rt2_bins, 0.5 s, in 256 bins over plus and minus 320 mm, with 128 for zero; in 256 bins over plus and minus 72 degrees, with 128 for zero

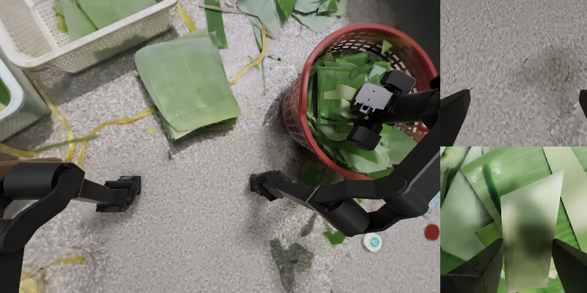R 222 -435 228, 11 -10 -99, 88 -46 14, 36. L -346 237 297, -77 1 -64, 2 100 0, 86. Camera 125 -5 673, 2 -12 -99, 0 -99 12

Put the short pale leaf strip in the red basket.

0 133 132 126 130 130 133 160 128 128 128 128 128 128 0
